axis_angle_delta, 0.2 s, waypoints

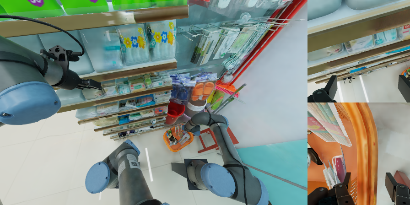R 466 -517 222, -5 9 -99, 47 -88 -10, 53. L 369 332 1276, 48 0 -88, -3 -100 -2, 88. Camera 67 11 1597, 56 2 -83, 1 -100 -1

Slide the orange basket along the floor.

right position: 0.0 0.0 -0.3; gripper: 1.3
